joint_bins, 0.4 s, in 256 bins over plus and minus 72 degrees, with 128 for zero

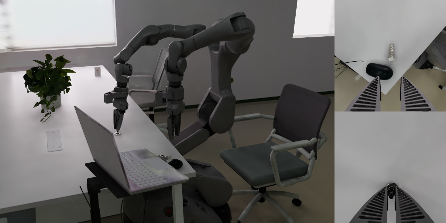R joints 14 -17 -126 -63 149 -48 -31, 597 -90 46, 16 5 -99, 26 -97 -1, 17. L joints -57 58 155 -114 -80 62 -24, 414 343 152, 0 0 -100, -77 -64 0, 46. Camera 964 1745 817, -32 -88 -34, -94 34 0

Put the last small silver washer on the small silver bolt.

128 128 128 128 128 128 128 32 128 128 128 128 128 128 128 99
